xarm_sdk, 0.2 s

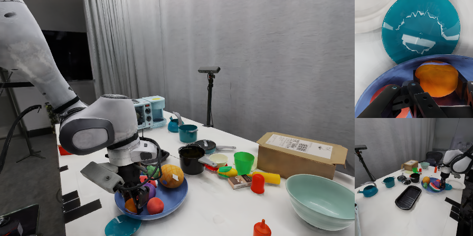R 463 -23 29, 0 0 -100, -33 94 0, 47. Camera 353 -469 440, 52 80 -29, 83 -56 -5
arm.set_servo_cartesian([462.9, -22.8, 28.5, 180.0, -0.2, -160.5])
arm.set_gripper_position(458)

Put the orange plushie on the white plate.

arm.set_servo_cartesian([453.8, -25.7, 79.3, 180.0, -0.2, -160.5])
arm.set_gripper_position(75)
